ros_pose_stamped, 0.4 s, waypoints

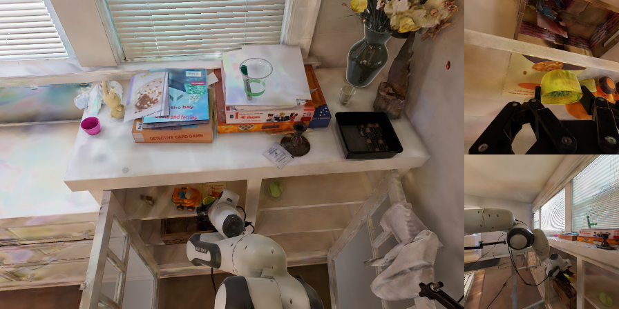R 798 -112 38, 67 5 -74, -7 100 1, 57. Camera 229 1 1135, 56 -21 -80, -33 -94 1
pose: {position: {x: 0.7976, y: -0.1119, z: 0.0376}, orientation: {x: -0.030, y: 0.933, z: 0.015, w: 0.359}}
gripper: {position: 0.0566}

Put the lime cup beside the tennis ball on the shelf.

pose: {position: {x: 0.7949, y: -0.1121, z: 0.0518}, orientation: {x: -0.034, y: 0.934, z: 0.014, w: 0.355}}
gripper: {position: 0.0167}
